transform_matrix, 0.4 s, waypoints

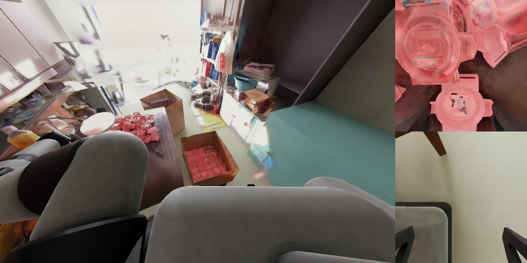R 240 -274 -282, 38 1 -93, 0 -100 -1, 89. L 410 607 15, 22 -16 -96, -55 -83 1, 57. Base. Camera 65 62 563, 69 0 -72, 1 -100 1
right matrix: 0.926 -0.005 0.377 0.240 -0.008 -1.000 0.008 -0.274 0.377 -0.011 -0.926 -0.282; gripper: 0.089
left matrix: 0.803 -0.553 0.225 0.410 -0.530 -0.833 -0.157 0.607 0.274 0.007 -0.962 0.015; gripper: 0.057
base: 0.000 0.000 0.000

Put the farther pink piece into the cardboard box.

right matrix: 0.927 -0.006 0.376 0.240 -0.009 -1.000 0.007 -0.274 0.376 -0.010 -0.927 -0.282
left matrix: 0.806 -0.547 0.227 0.408 -0.524 -0.837 -0.157 0.608 0.276 0.007 -0.961 0.015; gripper: 0.051
